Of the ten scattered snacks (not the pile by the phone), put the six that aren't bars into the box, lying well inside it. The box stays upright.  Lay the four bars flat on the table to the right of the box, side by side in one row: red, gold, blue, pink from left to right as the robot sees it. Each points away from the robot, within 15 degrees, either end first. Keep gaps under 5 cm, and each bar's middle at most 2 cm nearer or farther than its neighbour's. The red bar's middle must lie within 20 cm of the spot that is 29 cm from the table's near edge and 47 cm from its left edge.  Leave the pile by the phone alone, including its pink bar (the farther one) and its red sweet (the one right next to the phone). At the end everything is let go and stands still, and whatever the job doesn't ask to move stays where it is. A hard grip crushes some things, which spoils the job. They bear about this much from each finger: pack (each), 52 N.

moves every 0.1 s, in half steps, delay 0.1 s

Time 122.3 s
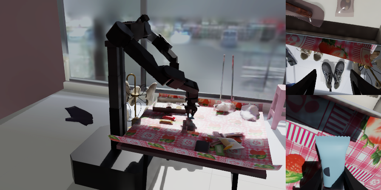C520 R582685651499600498599502514028e534595614 L562658740500600500400500509052e540568801

R477444500506472498500
R463452490506466498500
R450470477503464497500
R440484474501464497500
R434496474500462500500
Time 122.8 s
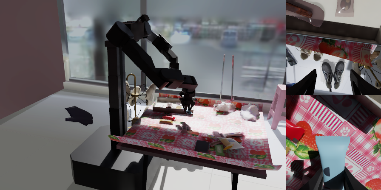C520 R573675645499600501592500540028e529594599 L562658740500600500400500509052e540568801

R433500477500462500500e492470446
R435498472499460498500e496462446
R443488463497460499500
R451486464499462496500
R445492470499460496500
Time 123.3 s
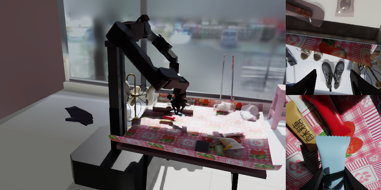C520 R557676638499600501575500567028e526589585 L562658740500600500400500509052e540568801

R438494467497462499500
R440494466500462500500
R441500465500462500500
R443506465497464499500
R450524473498466501500
